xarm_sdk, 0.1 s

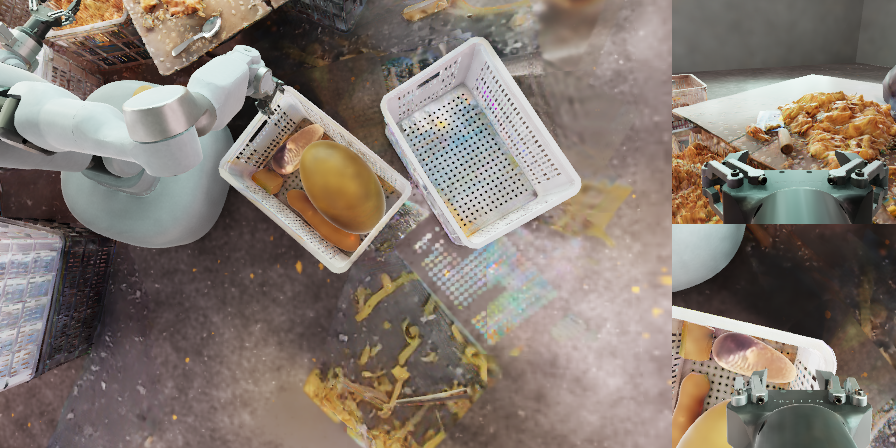R 258 -479 329, 7 5 -100, 97 -22 6, 60. L 416 201 438, 95 -15 -28, -15 -99 0, 102. Camera -41 -905 1438, -1 14 -99, 26 -96 -14
right.set_servo_cartesian([257.9, -479.4, 329.3, 176.7, -3.6, 77.6])
right.set_gripper_position(497)
left.set_servo_cartesian([416.5, 201.2, 438.5, 179.0, -73.9, -7.8])
left.set_gripper_position(850)

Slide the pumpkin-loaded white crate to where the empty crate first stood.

right.set_servo_cartesian([293.9, -496.1, 326.3, 176.5, -4.3, 69.5])
right.set_gripper_position(506)
